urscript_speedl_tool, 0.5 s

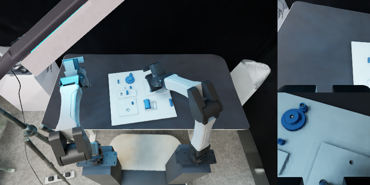R 81 858 588, -28 80 54, 89 0 46, 13. L -286 721 518, -16 70 69, 97 0 23, 0. Camera 917, 0 84 55, 100 0 0

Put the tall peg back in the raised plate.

speedl(in_tool([-0.011, 0.000, 0.015, -0.01, -0.19, 0.00]), a=5) # right
rq_move(255) # right
speedl(in_tool([0.000, 0.000, 0.000, 0.00, 0.00, 0.00]), a=5) # left
rq_move(255) # left
